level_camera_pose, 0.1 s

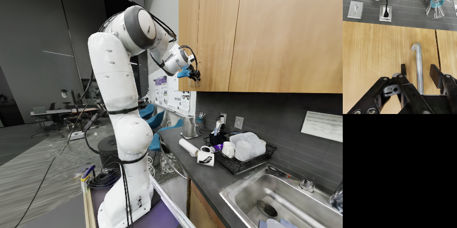R 235 -80 916, 66 61 44, -55 0 83, 45. Camera 528, 0 25 97, 100 2 0
R559480479566561544445500583045

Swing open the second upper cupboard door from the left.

R559480479566561544445500584005
